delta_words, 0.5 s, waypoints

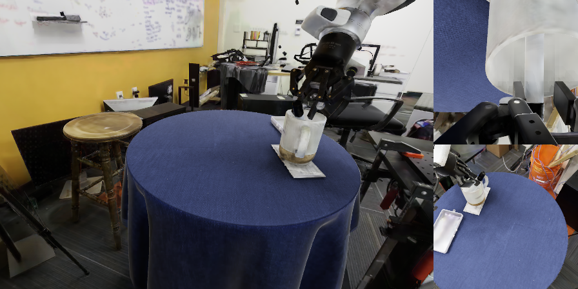R 198 137 451, -41 82 -40, 70 0 -72, 32. Camera 269, 2 45 89, 100 -5 0

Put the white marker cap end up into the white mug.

R right 14 up 34 away 13 tipaway 0 open 1
